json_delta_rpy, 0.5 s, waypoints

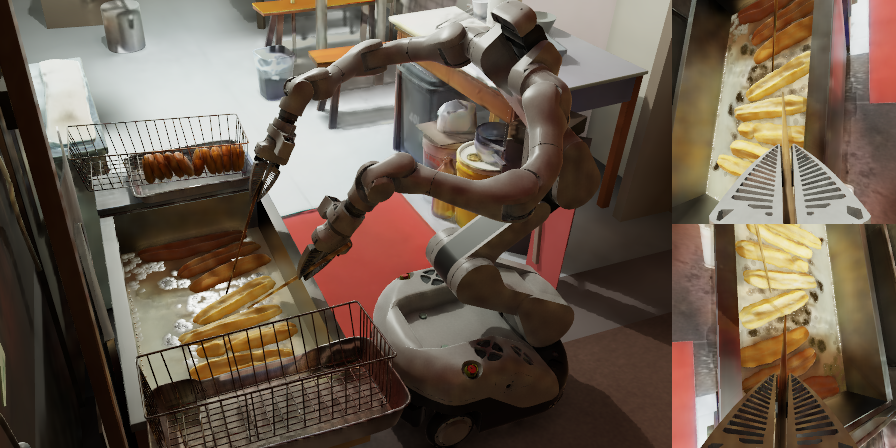R 682 -207 76, 49 19 -85, 87 -9 48, 12. L 652 164 48, 48 -20 -85, -87 -10 -47, 12. Base. Camera 1060 1521 1173, -28 -77 -56, -94 34 0

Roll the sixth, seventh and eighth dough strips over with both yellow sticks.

{"right": {"position": {"x": 0.6, "y": -1.2, "z": -13.4}, "rotation": {"roll": 0.2, "pitch": -0.7, "yaw": 1.6}, "grip": 0.00}, "left": {"position": {"x": 1.0, "y": -7.7, "z": 15.7}, "rotation": {"roll": 0.0, "pitch": 0.2, "yaw": -0.1}, "grip": 0.00}}
